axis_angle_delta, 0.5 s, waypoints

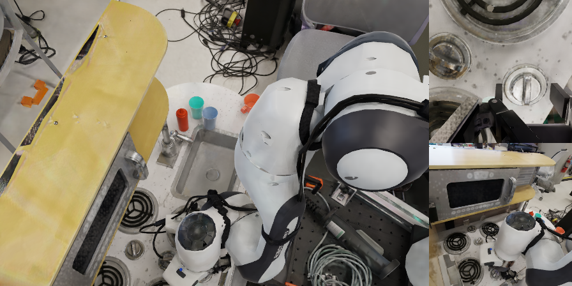R 488 144 85, -1 0 -100, -91 -42 1, 58. Camera 397 305 1090, 16 -46 -88, -94 -34 0

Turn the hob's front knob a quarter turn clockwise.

position: 0.0 -0.2 0.6; rotation: -0.49 -0.55 0.68 0.1; gripper: 5.8
